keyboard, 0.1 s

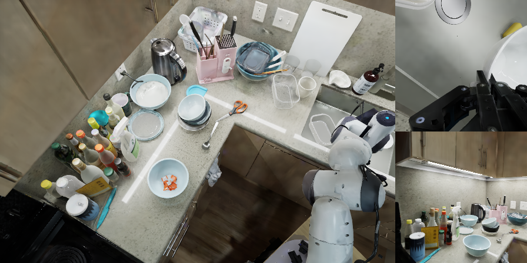R 859 1136 539, 39 91 14, 84 -42 36, 5. Camera 1331, 0 89 46, 100 0 0

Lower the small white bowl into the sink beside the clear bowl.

> d1 f12 w1 x5
